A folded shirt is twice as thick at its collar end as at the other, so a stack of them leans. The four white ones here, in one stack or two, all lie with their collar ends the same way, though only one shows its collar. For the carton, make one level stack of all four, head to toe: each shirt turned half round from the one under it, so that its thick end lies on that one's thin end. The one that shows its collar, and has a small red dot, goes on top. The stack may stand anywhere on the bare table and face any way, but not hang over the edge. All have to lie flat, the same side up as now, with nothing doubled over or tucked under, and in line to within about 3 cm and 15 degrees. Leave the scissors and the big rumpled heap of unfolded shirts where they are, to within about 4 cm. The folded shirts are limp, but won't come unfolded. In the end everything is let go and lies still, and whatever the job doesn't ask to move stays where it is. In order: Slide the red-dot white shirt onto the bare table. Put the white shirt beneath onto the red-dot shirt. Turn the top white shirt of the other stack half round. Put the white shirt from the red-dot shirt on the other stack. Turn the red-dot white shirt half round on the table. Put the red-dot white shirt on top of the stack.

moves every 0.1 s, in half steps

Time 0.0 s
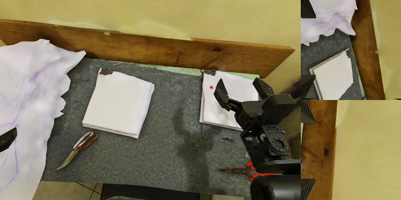C569 R570633322497529596600502503108e567659195 L399634290542560568585501448108e394636181

R504498501500500498500e504500500
R518492502503502494500e514498496
R537482504506506485500e527496491
R555476503507508477500e541492487
R565462504510508469500e555488485
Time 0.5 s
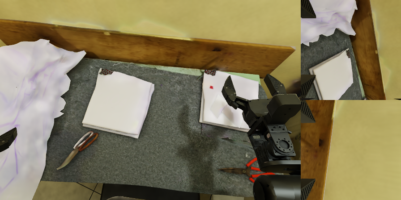C569 R579628323504524597599490498108e573657194 L399634290542560568585501448108e394636181

R569446504515508460500e566480480
R567430504516506452500e578474478
R555416503517504445500e586466481
R537396504522500437500e592456480
R508388503524494431500e596444480
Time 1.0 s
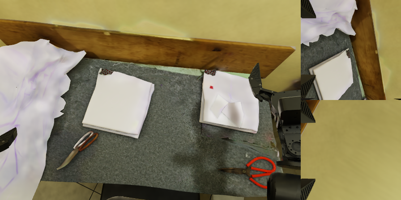C569 R592604324513500599583445489108e593649189 L399634290542560568585501448108e394636181

R474388501523488425500e599434486
R435394498522482417500e598422492
R396412493521476411500e596410496
R361440487519468407500e591400505
R334480480514462404500e584390514
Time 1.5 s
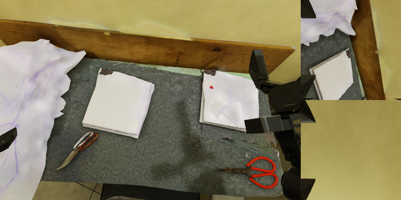C569 R567581322481479596523404483108e617627189 L399634290542560568585501448108e394636181

R321526468512458400500e575384523
R319574454509454396500e564378530
R333622440505450395500e551374540
R364664426501448395500e538372548
R405694415501448393500e525374555
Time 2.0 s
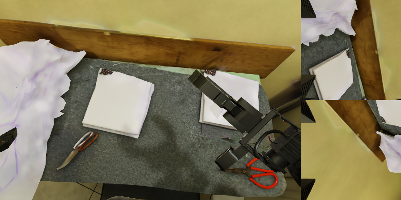C569 R525608306435515575445424467108e630596198 L399634290542560568585501448108e394636181

R450710409499448393500e512378563
R501712411497450398500e498384569
R548700417498450400500e487392570
R590682428500452401500e477400571
R616648447503454407500e466410571
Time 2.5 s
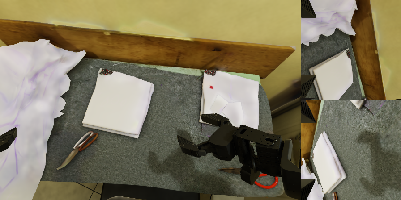C569 R530654286446568549424484437108e630571214 L399634290542560568585501448108e394636181

R632620463501458413500e460420569
R639588485504460421500e456430566
R635556501505462429500e453440560
R624534511506468435500e454450554
R607516521507470443500e456462550
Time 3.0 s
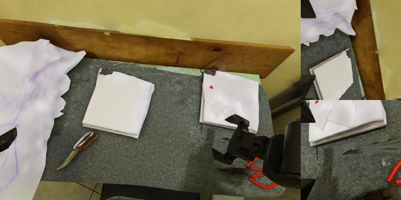C569 R568675284492591541461535415108e618553230 L399634290542560568585501448108e394636181

R584504526506474453500e461470541
R566496526506480465500e468476532
R543494523505484475500e476484521
R528496513502492486500e485492512
R511498505501498494500e495496507
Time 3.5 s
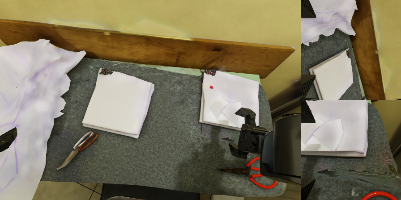C569 R580674289508589545482546413108e612548237 L399634290542560568585501448108e394636181

R504500501
hold
hold
hold
R502504504500500500460
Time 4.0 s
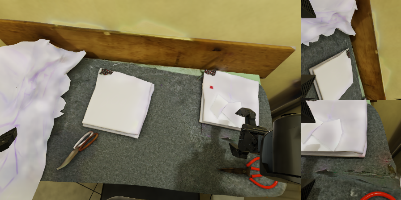C569 R580674289509589545483546413106e611548237 L399634290542560568585501448108e394636181

R503510506500500500460
R503514506498500500460
R501514506498500500460
R501514508500500500460
R501514508500500500463
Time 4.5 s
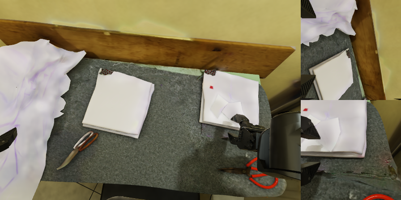C569 R581678290509589544482545413043e611550240 L399634290542560568585501448108e394636181

R501514506500500500476
R499514506500498500489
R501514506
R501514508
R501514506
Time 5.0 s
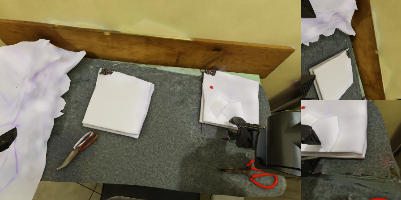C569 R582681292509589544483545412026e611552242 L399634290542560568585501448108e394636181

R501514506
R501508506
R500506504
R499508504
R499510504
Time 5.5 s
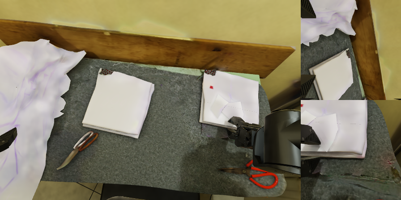C569 R582683293509589544483545412026e610553243 L399634290542560568585501448108e394636181

R499510506
R500500500
R500500500
hold
hold
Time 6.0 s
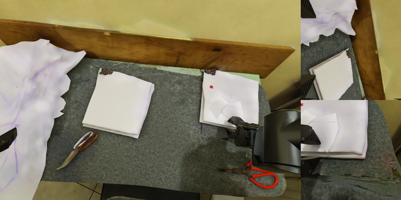C569 R582684293509589544483545412026e610554244 L399634290542560568585501448108e394636181

R500498500500500500489
R500494502500500500489
R500492502500500500476
R502492500500500500480
R502494500500500500489
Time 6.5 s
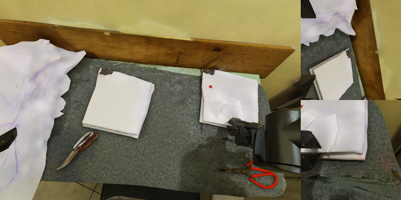C569 R582682294509589544483545412009e610553243 L399634290542560568585501448108e394636181

R500498498500500500491
R500500498500500500491
R500500498500500500491
hold
hold
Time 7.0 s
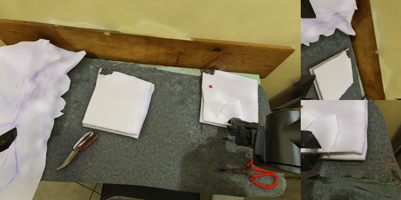C569 R582682294509589544483545412009e610552242 L399634290542560568585501448108e394636181

hold
hold
R491456489488504503491
R481412480478508505491
R470388502483514506491
R461394509485522506491
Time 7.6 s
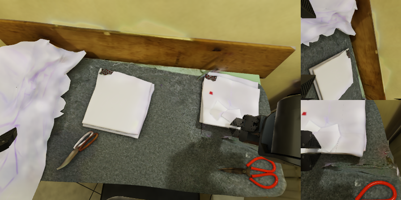C569 R578668288508596528473529408009e606542238 L399634290542560568585501448108e394636181

R458416521490528503491
R455438528494530503491
R449452527494532503491
R443456525494534503491
R438460524496526502491
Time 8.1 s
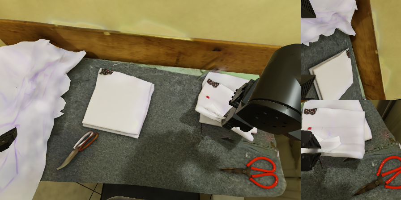C569 R565654291511598516445520419009e592532242 L399634290542560568585501448108e394636181

R436464524496518502491
R436466520496516502491
R435466510497510504491
R434468502497504504491
R435468498497502504491
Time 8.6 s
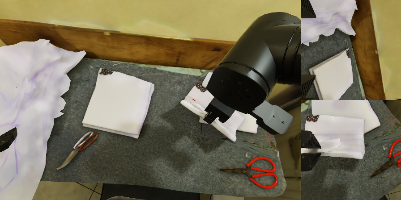C569 R549646292509599510436513424009e579528245 L399634290542560568585501448108e394636181

R445476479495490507491e497502504
R454482457491478507491e522508499
R467492464493482507491
R465506462495492507491
R462518452493498507491
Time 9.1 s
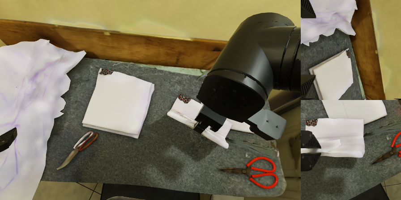C569 R539644282503600504443505418009e579528246 L399634290542560568585501448108e394636181

R457522445491498507491
R472514467494498503491
R474520469492498503491
R465530460489500507491e507526527
R459538447487500510491e510534533
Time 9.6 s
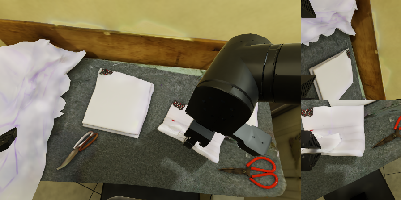C569 R531650272498600497443496418009e578531249 L399634290542560568585501448108e394636181

R459542447485500510491
R462546450487498510491
R462548452489498507491
R478528466493498505491
R478530468494498503491e501530524
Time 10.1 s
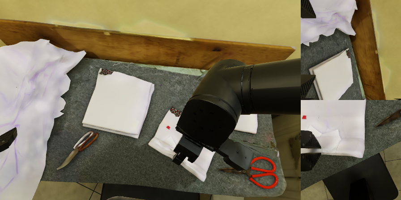C569 R524660261492599488444486418009e578537255 L399634290542560568585501448108e394636181

R469540464495500505491e500540532
R459548449491500507491
R476528467494500503491
R480534470492498503491
R476550471493500505491e502558534
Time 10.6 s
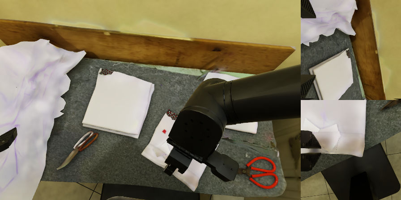C569 R517669253488598483445480419009e577545261 L399634290542560568585501448108e394636181

R473562463489500507491e505576540
R479538474493500507491
R484542484
R486556488498500500491
R491560479e497568527
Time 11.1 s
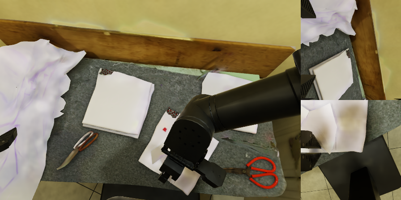C569 R513682248486597479446475420009e576558268 L399634290542560568585501448108e394636181

R492548487e506564519
R491522489498500502517
R492504497500500502517
R492490503500500502514
R494484501500500502506e516508498
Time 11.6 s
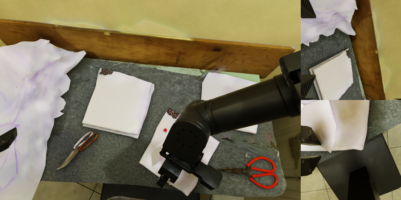C569 R512686246486597478446474420023e577564270 L399634290542560568585501448108e394636181

R494460501e521492491
R491440493
R492458501
R495486507
hold
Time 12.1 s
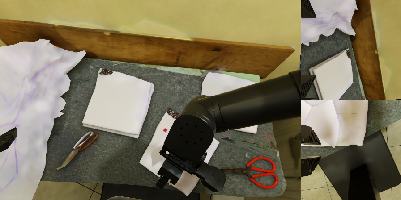C569 R512678245485596478446474420024e580561268 L399634290542560568585501448108e394636181

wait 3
R505502505e502498498
R523506519506498497500e509492495
R549512538513496494500e521484487
R573516553519492494500e530478480
R592516563521490491500e537472473
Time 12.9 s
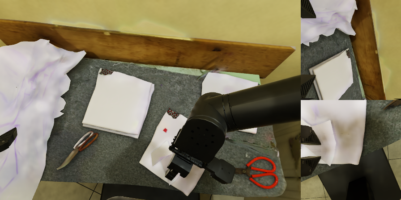C569 R520680252488598486449482416024e583559266 L399634290542560568585501448108e394636181

R607512569525490489500e542470467
R616506572527488489500e547468460
R621500570525486487500e551468455
R623494567525486487500e552470451
R621488562525486487500e552472445
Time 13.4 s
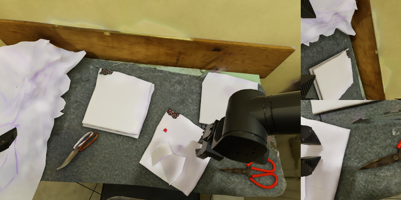C569 R552681274500599512462511408024e596551255 L399634290542560568585501448108e394636181

R614484554523488487500e551476443
R602482546521488489500e547480444
R589482537519488490500e544486446
R576482529517488492500e538490451
R559484523515490492500e533494456
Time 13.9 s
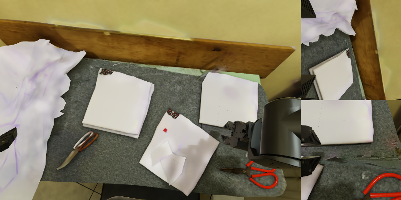C569 R575676285507595530475531408024e607547242 L399634290542560568585501448108e394636181

R546486516511492495500e528498464
R531490510508494497500e521500471
R519496504e512500482
R508500499e503500496
hold
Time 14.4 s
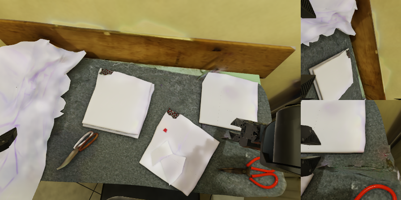C569 R580674287508593535479536409024e611546237 L399634290542560568585501448108e394636181

hold
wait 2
R500506500500498500500
R500512502
R502516502
R502516504
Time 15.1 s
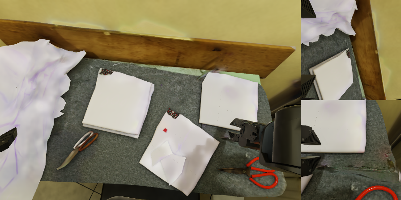C569 R580676288507593535480536409024e611547238 L399634290542560568585501448108e394636181

R502516504
R502516504
R501516506
R501516506500498498500
R501516506
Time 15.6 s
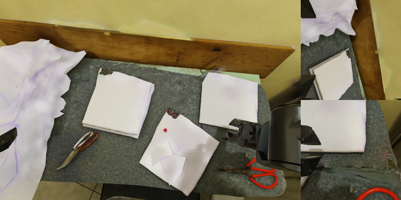C569 R581680289508593535480536409024e610550241 L399634290542560568585501448108e394636181

R500510504
R500510504
R499514506
R501516506
R501514506500498500500
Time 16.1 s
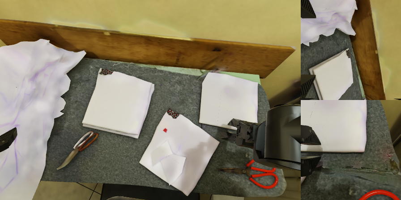C569 R581683290507593535481536409024e610552243 L399634290542560568585501448108e394636181

R501514506
R500516504
R500516504
R501516506500498500500
R501516506
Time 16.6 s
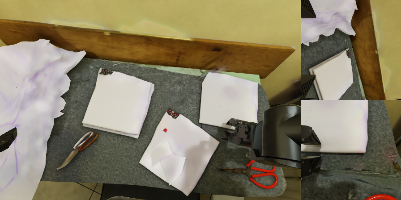C569 R581686291507593535482536408024e609554245 L399634290542560568585501448108e394636181

R500512502
R502510502
R500510504
R501510506
R500500500
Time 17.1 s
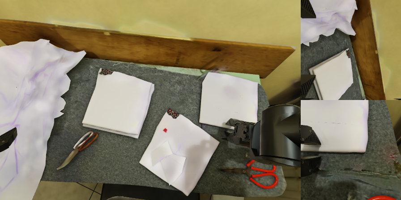C569 R582688291507593535482536408025e609555246 L399634290542560568585501448108e394636181

R500500500
R500498500
hold
R500498500500500500490
R500494502500500500490
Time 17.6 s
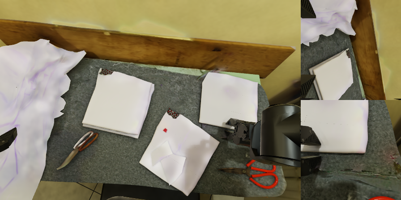C569 R582687292507593535482536408021e609555246 L399634290542560568585501448108e394636181

R502494502500500500477
R502494502500500500481
R502498500500500500489
R500500500500500500491
R500500500500500500491
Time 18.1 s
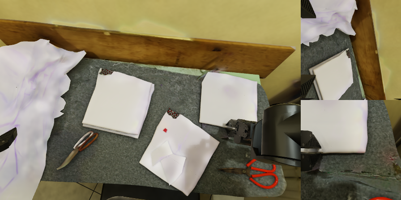C569 R582687292507593535482536408009e609554245 L399634290542560568585501448108e394636181

R500500500500500500491
hold
R495454495494504501491
R489408491490508503491
R479380511494514503491
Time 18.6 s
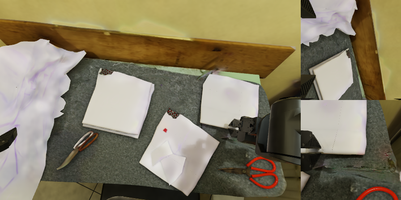C569 R581676289507596528477529407009e607547241 L399634290542560568585501448108e394636181

R472380520494520503491
R462396531496526502491
R457414542498532502491
R445426543496534500491
R437428546496536500491
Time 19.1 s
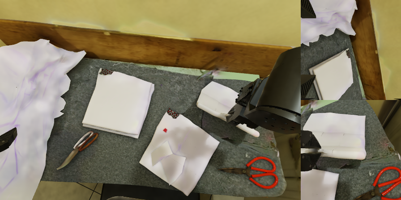C569 R570654295511598519450522416009e595534241 L399634290542560568585501448108e394636181

R432444541500526502491
R438458534500516502491
R439464526498514500491
R458476519500510500491
R463478507498492500491
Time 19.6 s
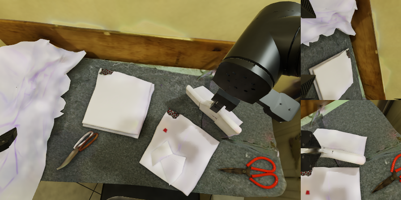C569 R556644301512598516439520423009e580529246 L399634290542560568585501448108e394636181

R459472495494478503491
R450482474495482505491e506504501
R452498452495492507491e510504499
R454510437491496507491
R458516441491498507491
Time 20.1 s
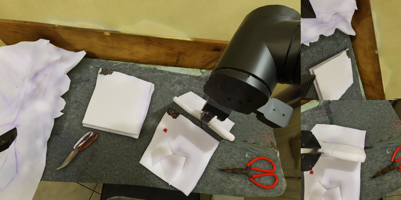C569 R545643291506599510446512417009e580529245 L399634290542560568585501448108e394636181

R461522444491498505491
R463526442489498505491
R475518463493498505491e503512512
R478526466493498505491e508518517
R470538455489500507491
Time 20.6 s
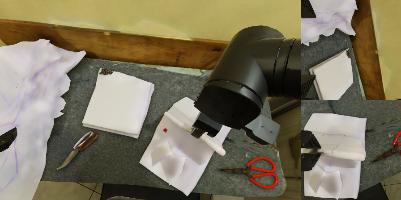C569 R538649280501600503446503416009e580530247 L399634290542560568585501448108e394636181

R465548446487500508491
R479530464492500503491
R481532462492498503491
R472540455492500503491e501526524
R469548443490500503491
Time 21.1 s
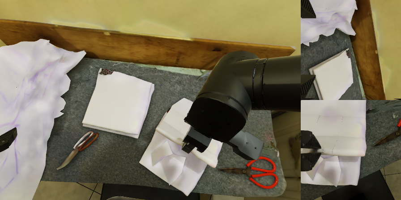C569 R532657271498600497445497416009e580534252 L399634290542560568585501448108e394636181

R475530461494498503491
R480534466493498505491
R475548465491500507491
R476560455489500505491
R488540467492498503491e506544530
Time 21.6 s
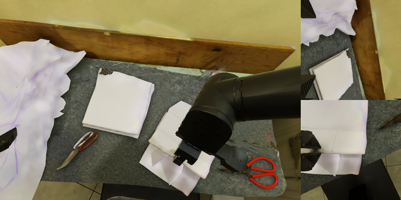C569 R526669261493599491446488417009e578543259 L399634290542560568585501448108e394636181

R491546475e508550529
R485560478496500502491
R484570470
R493546479
R498518486496500499517e507530511
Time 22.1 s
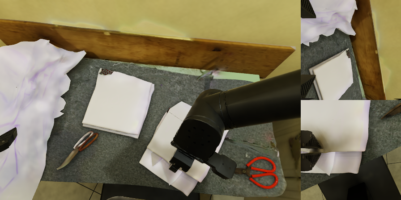C569 R523681257493599489447487417010e578553265 L399634290542560568585501448108e394636181

R500502496498500500517e515522504
R494492497498500502514
R496486499500500500506
R496460497
R495438495e515468478
